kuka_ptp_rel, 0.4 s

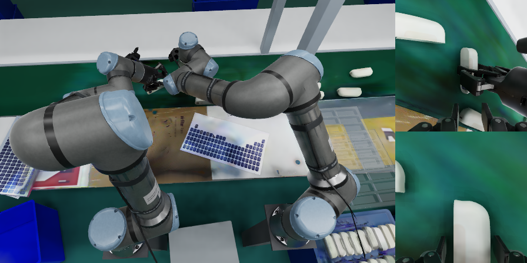R joints -52 -136 -75 -50 89 3, 697 69 9, 12 8 -99, 57 -82 0, 58. L joints -76 -104 -118 -31 53 -27, 608 154 143, 37 -52 -77, 44 -62 64, 30. Camera -82 36 949, 47 -1 -88, -5 -100 -1

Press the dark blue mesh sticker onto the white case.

R: PTP_REL {A1 0.14, A2 1.64, A3 0.96, A4 -2.68, A5 -0.30, A6 0.08}
R: GRIP(87.3)
L: PTP_REL {A1 0.00, A2 2.20, A3 1.57, A4 -3.94, A5 0.00, A6 0.01}
L: GRIP(84.7)
